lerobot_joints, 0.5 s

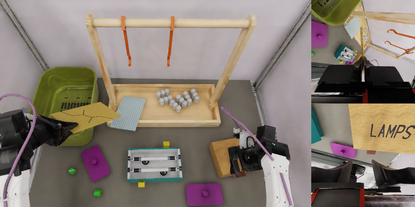R joints -16 81 68 -70 -12 -27, 229 -349 143, 16 17 -97, 21 -97 -14, 67. L joints 14 74 95 -65 28 -63, 314 273 367, 72 -30 -62, 56 -28 78, 4. Camera 4 -2 1050, 50 0 -86, 1 -100 1
{"right_j1.pos": -15.8, "right_j2.pos": 80.5, "right_j3.pos": 67.9, "right_j4.pos": -69.7, "right_j5.pos": -12.1, "right_j6.pos": -26.6, "right_grip.pos": 77, "left_j1.pos": 13.8, "left_j2.pos": 73.6, "left_j3.pos": 95.3, "left_j4.pos": -65.2, "left_j5.pos": 28.1, "left_j6.pos": -63.0, "left_grip.pos": 4}

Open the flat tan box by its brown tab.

{"right_j1.pos": -19.3, "right_j2.pos": 78.0, "right_j3.pos": 56.9, "right_j4.pos": -58.9, "right_j5.pos": -5.1, "right_j6.pos": -30.2, "right_grip.pos": 77, "left_j1.pos": 17.4, "left_j2.pos": 86.7, "left_j3.pos": 112.8, "left_j4.pos": -71.9, "left_j5.pos": 13.9, "left_j6.pos": -63.9, "left_grip.pos": 0}
